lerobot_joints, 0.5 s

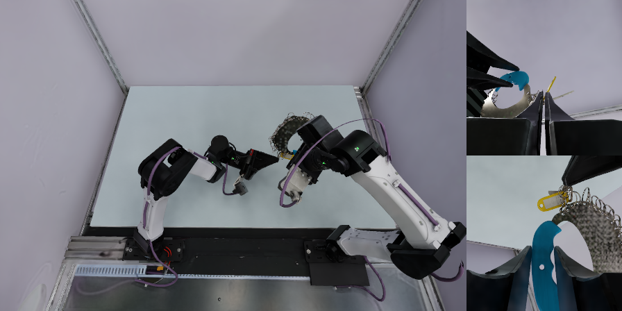R joints 40 68 83 -79 4 -107, 226 -176 278, 38 21 -90, 47 79 39, 27. L joints -39 120 53 76 74 111, 250 -99 193, -40 -92 5, 45 -24 -86, 1. Camera -171 14 939, 51 2 -86, 2 -100 -2
{"right_j1.pos": 39.7, "right_j2.pos": 68.3, "right_j3.pos": 83.3, "right_j4.pos": -79.2, "right_j5.pos": 4.2, "right_j6.pos": -107.2, "right_grip.pos": 32, "left_j1.pos": -39.3, "left_j2.pos": 119.7, "left_j3.pos": 52.9, "left_j4.pos": 75.9, "left_j5.pos": 73.7, "left_j6.pos": 111.3, "left_grip.pos": 1}

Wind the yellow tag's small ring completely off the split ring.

{"right_j1.pos": 38.6, "right_j2.pos": 68.9, "right_j3.pos": 85.0, "right_j4.pos": -82.9, "right_j5.pos": 3.0, "right_j6.pos": -107.8, "right_grip.pos": 0, "left_j1.pos": -39.4, "left_j2.pos": 121.0, "left_j3.pos": 54.3, "left_j4.pos": 76.7, "left_j5.pos": 74.6, "left_j6.pos": 113.1, "left_grip.pos": 0}
